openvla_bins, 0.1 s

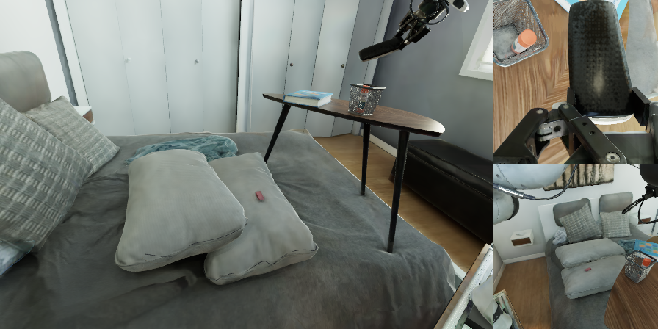R 567 -456 989, -43 56 71, 1 -78 62, 58. Camera 231, 5 -90 -44

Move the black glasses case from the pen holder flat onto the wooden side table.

130 136 134 124 131 138 50
